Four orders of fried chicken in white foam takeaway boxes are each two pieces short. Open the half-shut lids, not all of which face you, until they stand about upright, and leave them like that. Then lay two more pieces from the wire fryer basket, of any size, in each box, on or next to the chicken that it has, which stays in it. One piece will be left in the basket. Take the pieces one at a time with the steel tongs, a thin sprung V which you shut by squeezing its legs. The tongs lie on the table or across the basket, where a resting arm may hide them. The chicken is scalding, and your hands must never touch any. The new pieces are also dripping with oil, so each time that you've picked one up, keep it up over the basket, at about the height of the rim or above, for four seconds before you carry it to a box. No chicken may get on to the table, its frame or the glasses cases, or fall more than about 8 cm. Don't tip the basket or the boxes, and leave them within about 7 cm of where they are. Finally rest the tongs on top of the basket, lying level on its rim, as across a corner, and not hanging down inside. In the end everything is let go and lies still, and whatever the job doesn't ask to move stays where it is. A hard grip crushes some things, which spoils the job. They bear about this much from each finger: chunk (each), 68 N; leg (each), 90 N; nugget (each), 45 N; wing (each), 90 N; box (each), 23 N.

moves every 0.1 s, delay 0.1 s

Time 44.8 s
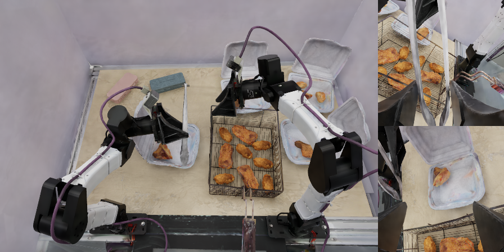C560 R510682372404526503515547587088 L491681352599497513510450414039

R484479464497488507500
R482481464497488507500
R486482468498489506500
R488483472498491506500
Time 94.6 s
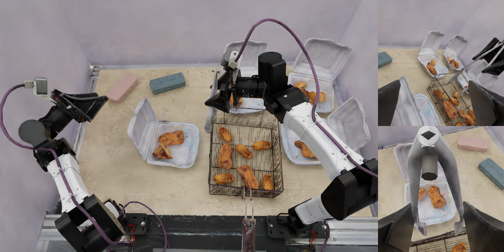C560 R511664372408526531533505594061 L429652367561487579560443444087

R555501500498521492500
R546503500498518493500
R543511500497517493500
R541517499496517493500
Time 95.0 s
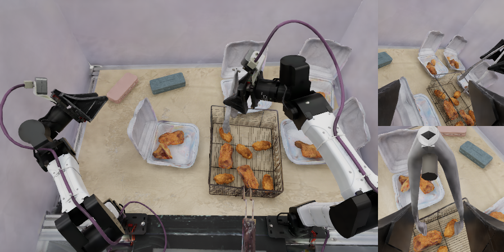C560 R524662371416530545548502588061 L429652367561487579560443444087

R536526498496515494500
R530529497498513495500
R520535496499509496500
R514537499501506497500
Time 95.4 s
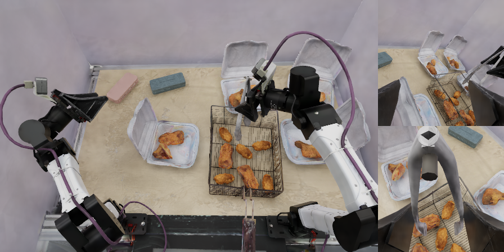C560 R533673368423538551557505582061 L429652367561487579560443444087

R510532503503504499500
R508517507505504500500
R507509509507504500500
R505503508508503500500
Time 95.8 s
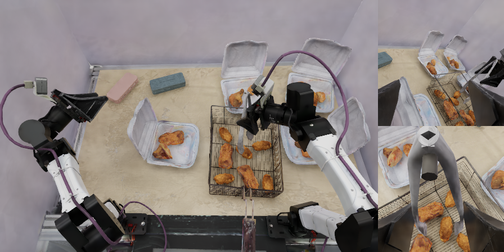C560 R535684365424541551558507581061 L429652367561487579560443444087

R505505507507503500500
R505506507506503500500
R505505508505503500500
R505501509505503500500
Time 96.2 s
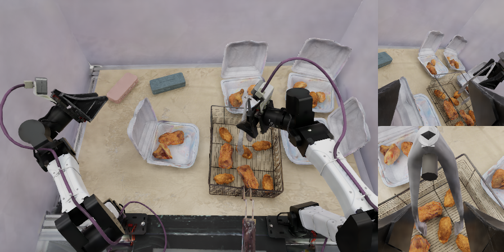C560 R535689365424540552558505581061 L429652367561487579560443444087

R505499508505503500500
R505499508505503500500
R505502507505503500500
R505503507504503500500
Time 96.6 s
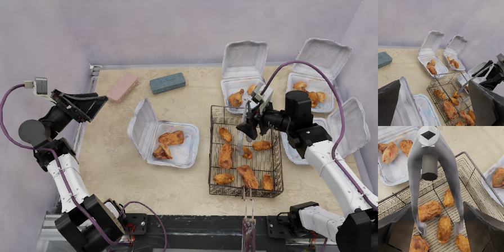C560 R535691365424540552558505581061 L429652367561487579560443444087

R505500508504503500500
R505496508504503500500
R504493508505503500500
R504494508504503500500
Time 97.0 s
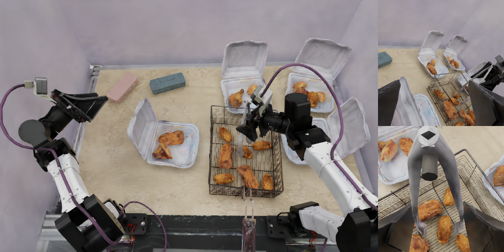C560 R535692365424539552558505581061 L429652367561487579560443444087

R504494508504503500500
R504495508504503500500
R504495507503503500500
R504497505502502500500
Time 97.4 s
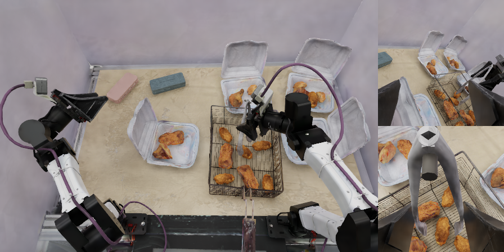C560 R536691366425538554559503581061 L429652367561487579560443444087

R502498502
hold
hold
hold
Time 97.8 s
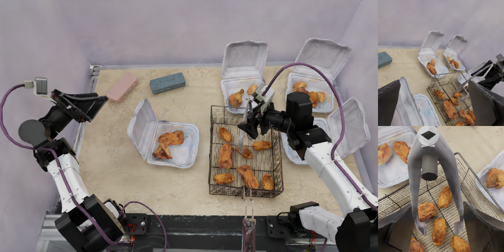C560 R536691367426538555560502580061 L429652367561487579560443444087

hold
R497507499
R494514499499499499500
R494514499
R495516499
R496516500
R497519500
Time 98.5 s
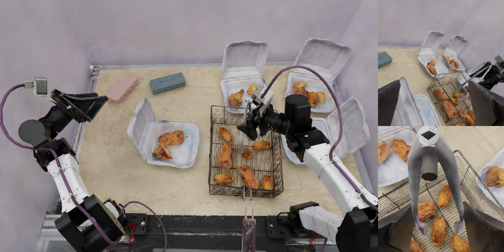C560 R536694367426538556561501579061 L429652367561487579560443444087

R497518500
R497515500
R496514501
R497515500
